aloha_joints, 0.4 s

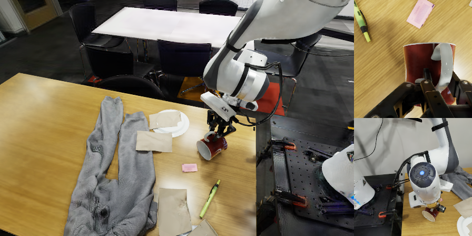R joints 11 28 -24 -141 85 151 40, 429 -96 98, 22 28 -93, 74 -67 -3, 28. Camera 453 402 696, 17 -67 -72, -97 -25 1
[0.196, 0.483, -0.414, -2.468, 1.490, 2.638, 0.702, 0.32]

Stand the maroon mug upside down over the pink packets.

[0.006, 0.487, -0.404, -2.502, 1.671, 2.327, 0.334, 0.32]
